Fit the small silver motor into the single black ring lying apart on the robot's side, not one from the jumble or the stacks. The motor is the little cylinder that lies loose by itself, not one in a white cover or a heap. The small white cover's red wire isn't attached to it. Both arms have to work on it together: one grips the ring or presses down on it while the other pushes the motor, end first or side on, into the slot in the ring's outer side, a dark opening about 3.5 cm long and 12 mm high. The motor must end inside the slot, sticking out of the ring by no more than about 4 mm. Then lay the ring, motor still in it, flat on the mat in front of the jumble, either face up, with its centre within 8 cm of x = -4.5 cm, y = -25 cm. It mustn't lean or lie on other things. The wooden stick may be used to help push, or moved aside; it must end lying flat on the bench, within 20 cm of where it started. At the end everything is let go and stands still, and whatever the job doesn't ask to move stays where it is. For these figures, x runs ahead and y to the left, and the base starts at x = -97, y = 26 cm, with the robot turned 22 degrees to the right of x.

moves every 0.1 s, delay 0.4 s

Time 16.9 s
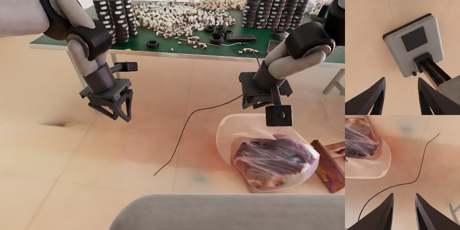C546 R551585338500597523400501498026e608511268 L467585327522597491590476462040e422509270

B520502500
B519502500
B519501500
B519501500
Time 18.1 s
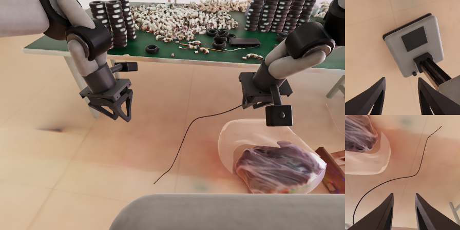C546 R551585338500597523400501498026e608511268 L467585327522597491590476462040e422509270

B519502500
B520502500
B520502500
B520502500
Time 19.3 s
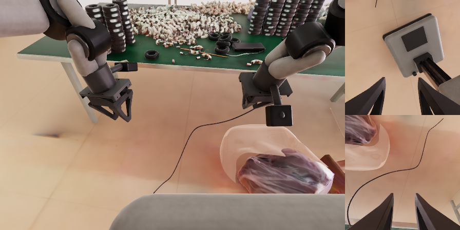C546 R551585338500597523400501498026e608511268 L467585327522597491590476462040e422509270

B520502500
B519502500
B519502500
B519502500
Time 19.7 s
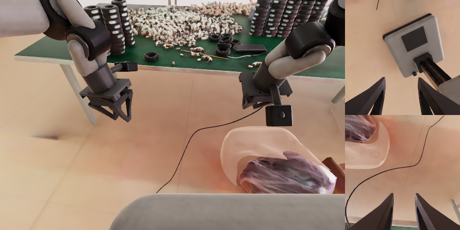C546 R551585338500597523400501498026e608511268 L467585327522597491590476462040e422509270

B519502500
B519502500
B520502500
B520502500
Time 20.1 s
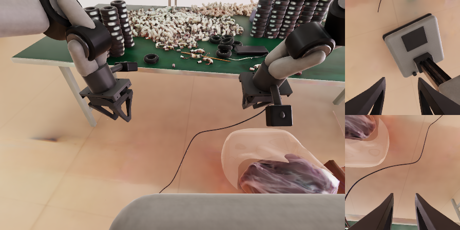C546 R551585338500597523400501498026e608511268 L467585327522597491590476462040e422509270

B520502500
B520502500
B519502500
B519501500
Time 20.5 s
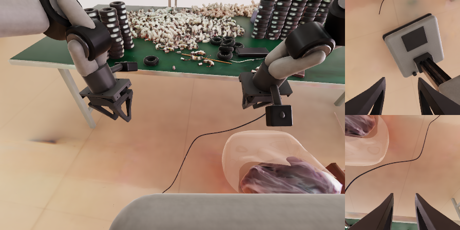C546 R551585338500597523400501498026e608511268 L467585327522597491590476462040e422509270

B519501500
B519501500
B519502500
B520502500
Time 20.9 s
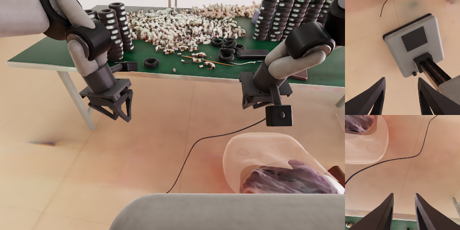C546 R551585338500597523400501498026e608511268 L467585327522597491590476462040e422509270

B520502500
B520502500
B520502500
B519502500
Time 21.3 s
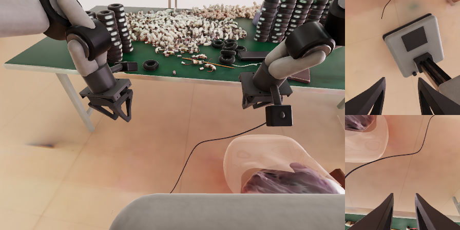C546 R551585338500597523400501498026e608511268 L467585327522597491590476462040e422509270

B519502500
B519502500
B519502500
B520502500
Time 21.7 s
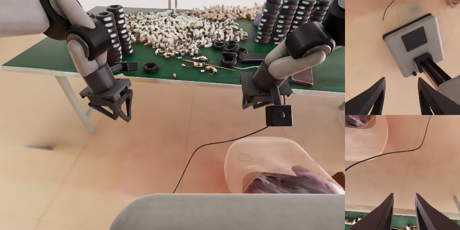C546 R551585338500597523400501498026e608511268 L467585327522597491590476462040e422509270

B520502500
B520501500
B520501500
B519501500
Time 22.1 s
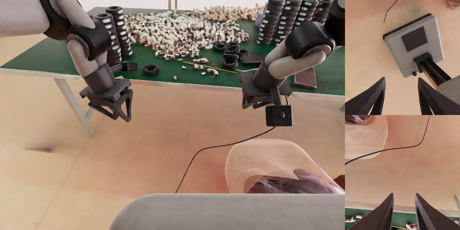C546 R551585338500597523400501498026e608511268 L467585327522597491590476462040e422509270

B519502500
B519502500
B519502500
B520502500
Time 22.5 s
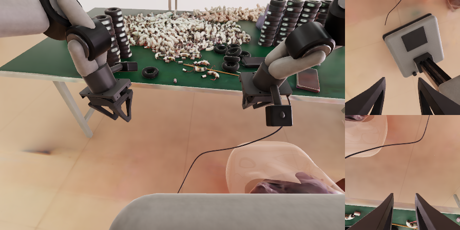C546 R551585338500597523400501498026e608511268 L467585327522597491590476462040e422509270

B520502500
B520502500
B520502500
B519502500
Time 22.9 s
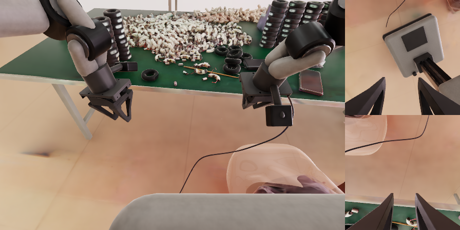C546 R551585338500597523400501498026e608511268 L467585327522597491590476462040e422509270

B519502500
B519502500
B519502500
B519502500
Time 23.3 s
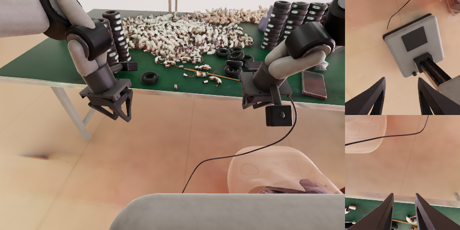C546 R551585338500597523400501498026e608511268 L467585327522597491590476462040e422509270

B520502500
B520502500
B520501500
B519501500
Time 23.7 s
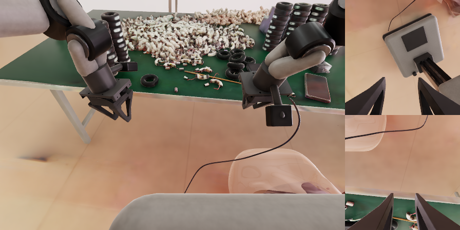C546 R551585338500597523400501498026e608511268 L467585327522597491590476462040e422509270

B519501500
B519502500
B519502500
B520502500
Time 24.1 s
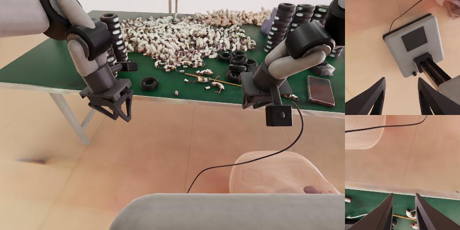C546 R551585338500597523400501498026e608511268 L467585327522597491590476462040e422509270

B520502500
B520502500
B519502500
B519502500
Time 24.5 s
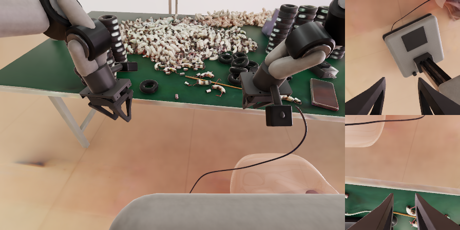C546 R551585338500597523400501498026e608511268 L467585327522597491590476462040e422509270

B519502500
B519502500
B520502500
B520502500
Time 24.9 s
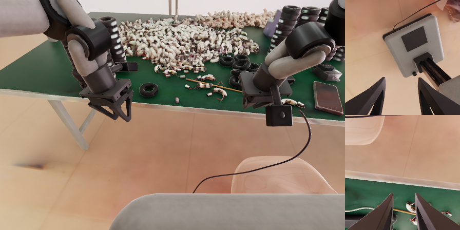C546 R551585338500597523400501498026e608511268 L467585327522597491590476462040e422509270

B520502500
B520502500
B519501500
B519501500
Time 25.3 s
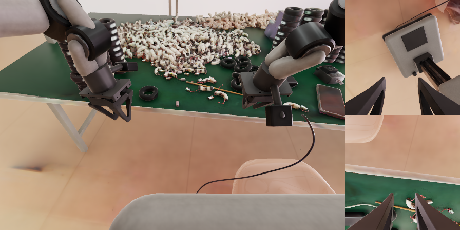C546 R551585338500597523400501498026e608511268 L467585327522597491590476462040e422509270

B519501500
B519502500
B519502500
B520502500
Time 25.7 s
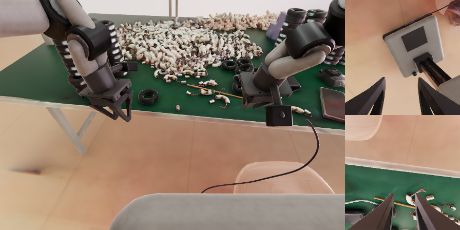C546 R551585338500597523400501498026e608511268 L467585327522597491590476462040e422509270

B520502500
B520502500
B520502500
B519502500
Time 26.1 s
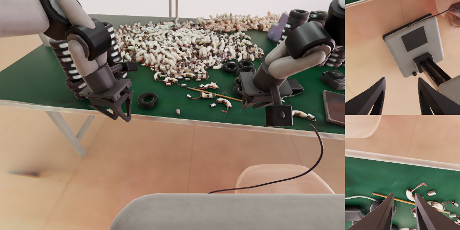C546 R551585338500597523400501498026e608511268 L467585327522597491590476462040e422509270

B519502500
B519502500
B519502500
B519502500
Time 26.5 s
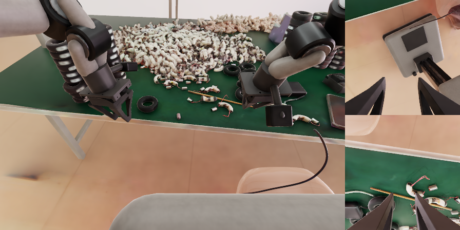C546 R551585338500597523400501498026e608511268 L467585327522597491590476462040e422509270

B520502500
B520502500
B520501500
B520501500
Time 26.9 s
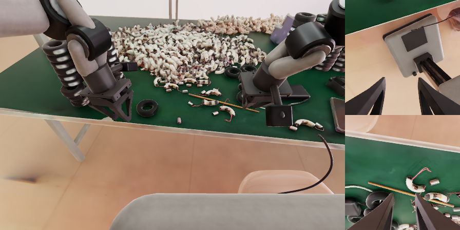C546 R551585338500597523400501498026e608511268 L467585327522597491590476462040e422509270

B519501500
B519502500
B519502500
B519502500
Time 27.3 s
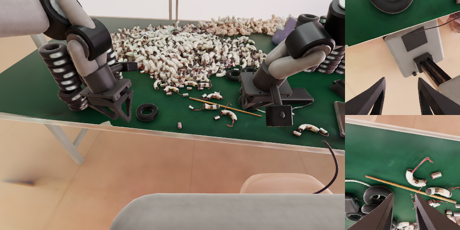C546 R551585338500597523400501498026e608511268 L467585327522597491590476462040e422509270

B520502500
B520502500
B520502500
B519502500
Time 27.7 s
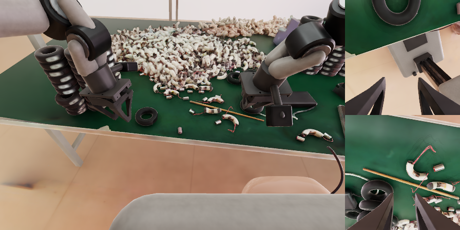C546 R551585338500597523400501498026e608511268 L467585327522597491590476462040e422509270

B519502500
B519502500
B519502500
B520502500
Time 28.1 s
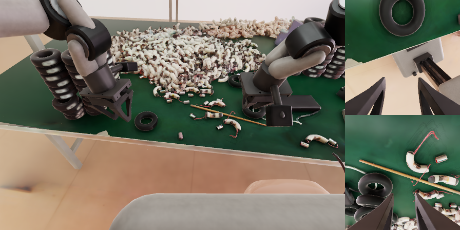C546 R551585338500597523400501498026e608511268 L467585327522597491590476462040e422509270

B515501500
B510501500
hold
hold
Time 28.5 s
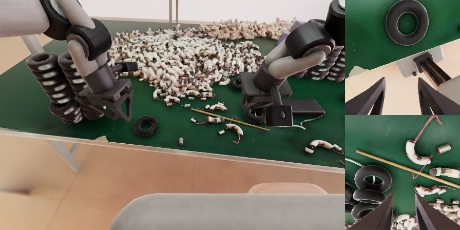C546 R551585338500597523400501498026e608511267 L467585327522597491590476462040e422509270

hold
hold
R493500495
R486501491
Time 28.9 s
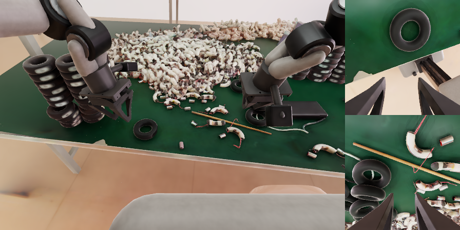C546 R551585338500597523400501498026e608511268 L467585327522597491590476462040e422509270

R468505478
R455507470
R445509463
R444508464499498499500
R445509463
R444509463499497500500e475497532
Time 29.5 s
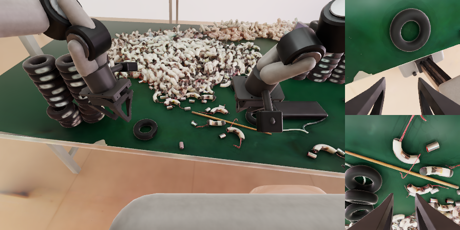C546 R543587334500597524400500500026e607511269 L467585327522597491590476462040e422509270

R451508466500497500500e471494530
R456504471501497500500
R466506480
R476511487
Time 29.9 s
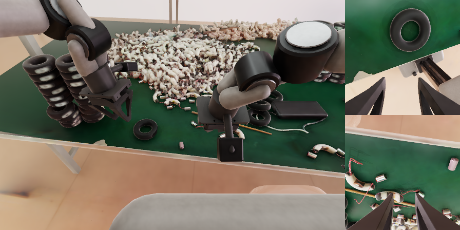C546 R519592318500598522400501499026e601513280 L467585327522597491590476462040e422509270

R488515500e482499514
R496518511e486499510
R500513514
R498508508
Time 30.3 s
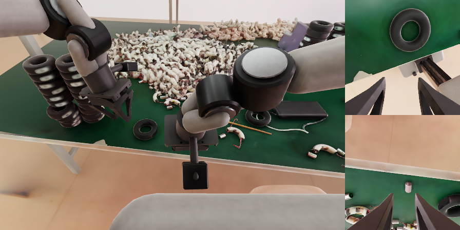C546 R505594310499597523400500496026e592513289 L467585327522597491590476462040e422509270

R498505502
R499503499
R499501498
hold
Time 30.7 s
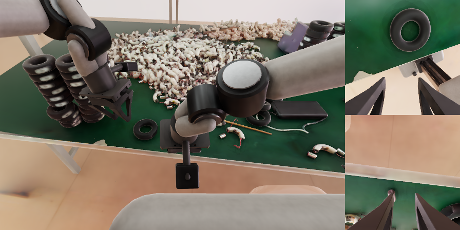C546 R504600315500597523400501498026e588514293 L467585327522597491590476462040e422509270

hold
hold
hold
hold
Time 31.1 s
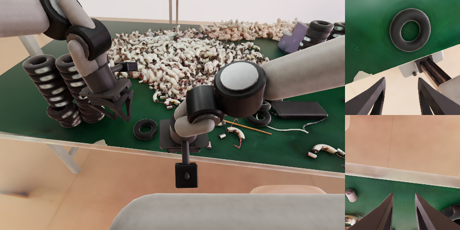C546 R505600315501597523400501498026e587514293 L467585327522597491590476462040e422509270

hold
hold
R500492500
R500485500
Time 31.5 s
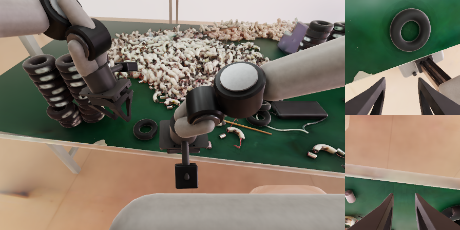C546 R504601314500597523400501497026e588514293 L467585327522597491590476462040e422509270

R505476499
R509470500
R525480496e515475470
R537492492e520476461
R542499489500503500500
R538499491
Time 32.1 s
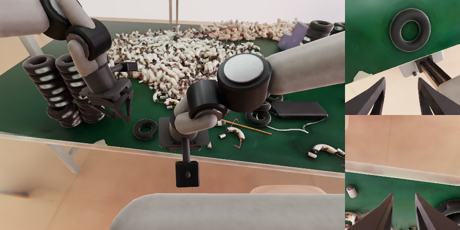C546 R505595313499598522400500496026e590511289 L467585327522597491590476462040e422509270

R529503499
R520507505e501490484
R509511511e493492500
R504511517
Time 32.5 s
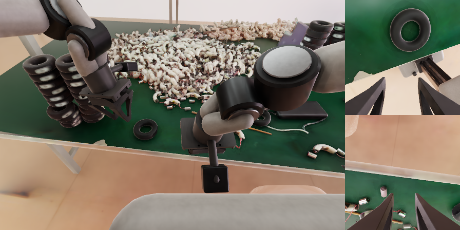C546 R519595309500598521400500497026e596506278 L467585327522597491590476462040e422509270

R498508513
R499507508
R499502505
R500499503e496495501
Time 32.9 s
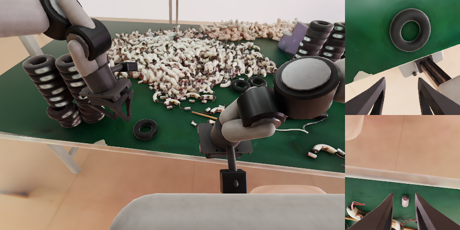C546 R525599311500598521400501498026e598504273 L467585327522597491590476462040e422509270

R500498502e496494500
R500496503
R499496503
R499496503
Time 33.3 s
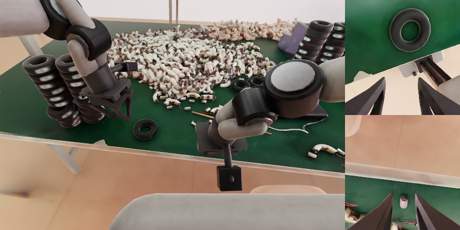C546 R524602313499598521400500497026e596505276 L467585327522597491590476462040e422509270

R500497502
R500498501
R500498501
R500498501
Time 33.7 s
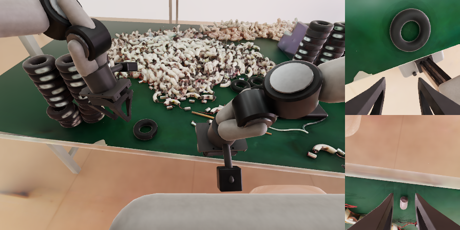C546 R524602313500598522400500497026e596505276 L467585327522597491590476462040e422509270

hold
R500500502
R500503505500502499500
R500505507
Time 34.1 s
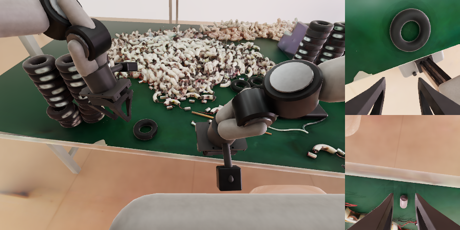C546 R524602314500598522400500498026e596504276 L467585327522597491590476462040e422509270

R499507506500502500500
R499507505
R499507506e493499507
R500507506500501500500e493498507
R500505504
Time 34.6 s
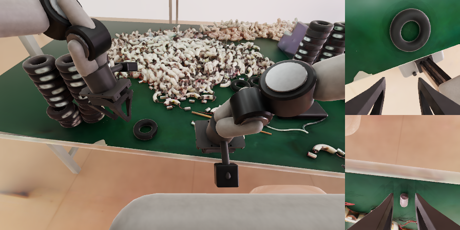C546 R524603316501597523400501500026e594505278 L467585327522597491590476462040e422509270

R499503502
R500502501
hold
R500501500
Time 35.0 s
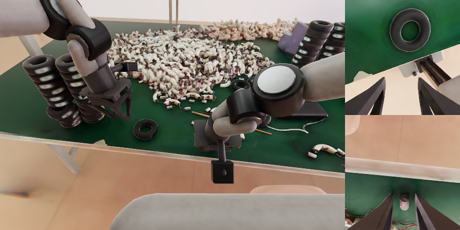C546 R524605319501597524400501501026e593505280 L467585327522597491590476462040e422509270

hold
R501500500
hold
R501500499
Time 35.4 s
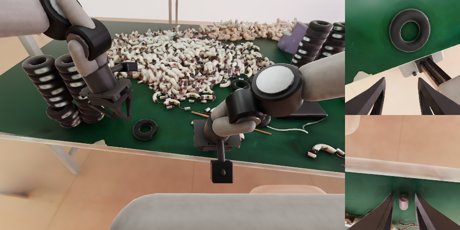C546 R524605319501597524400501501026e593505280 L467585327522597491590476462040e422509270

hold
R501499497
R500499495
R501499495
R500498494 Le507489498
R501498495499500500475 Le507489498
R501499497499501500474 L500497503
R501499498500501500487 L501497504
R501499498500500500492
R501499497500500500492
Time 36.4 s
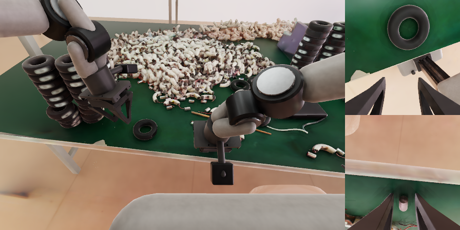C546 R524605318501597523400501501013e593505280 L467586325522597489589475463040e423508270

R501499497499500500492
R501492497 L501502506
R500485499 L503505511
R497478498500498500492 L506514518500499499500
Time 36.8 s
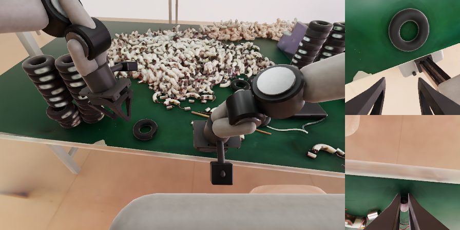C546 R524605318501597523400501502009e593505280 L467585326522597491589476462040e424507270

R494474500e496484488 L508521523e514502523
R486480504501489500492e489487500 L507523521500499499500e516499521
R477487510501479500492 L506519514
R468493514500474500492 L505510510
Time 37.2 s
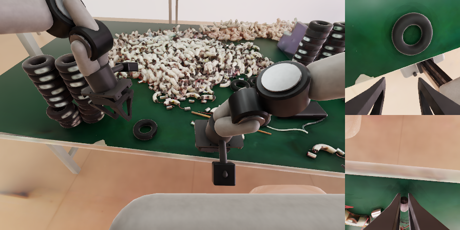C546 R523601317501598522400500502009e593503278 L467588330522597491590477463040e425508274

R466496513499474500492 L502508506
R470499509499478501492 L501504503e509493503
R476499507499482501492 L502499502e510489501
R484500504499488500492 L500496501
